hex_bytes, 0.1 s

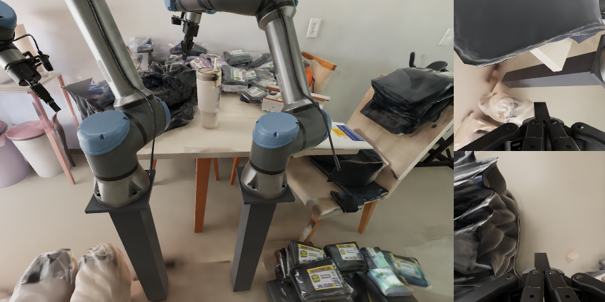R -208 266 1173, -27 96 -7, 19 12 97, 0. L -614 366 715, 59 78 -24, 48 -57 -67, 0. Camera 497, 3 59 80, 100 -6 0

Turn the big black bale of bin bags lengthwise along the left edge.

7CD8047EA8138047E4FEC7F87DB7E67EF7DF80DFF9
